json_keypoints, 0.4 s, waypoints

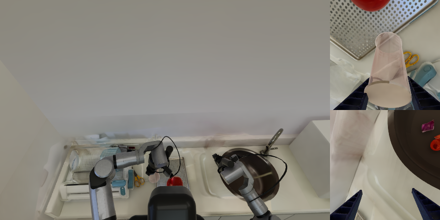R 455 -347 97, 62 -3 -78, -71 -45 -54, 86. L 399 83 155, 13 16 -98, -83 56 -1, 61. Camera -86 -21 1191, 69 1 -72, -2 -100 -3
{"right": {"points": [380.6, -342.9, 190.8, 492.8, -322.6, 125.7, 417.6, -371.0, 68.1]}, "left": {"points": [383.6, 63.6, 272.7, 365.2, 106.0, 154.8, 432.2, 60.4, 155.8]}}

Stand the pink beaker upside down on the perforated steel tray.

{"right": {"points": [383.3, -349.7, 188.9, 492.7, -330.2, 120.9, 420.4, -377.4, 67.1]}, "left": {"points": [385.0, 62.8, 275.1, 369.8, 103.9, 157.4, 430.9, 62.3, 158.2]}}
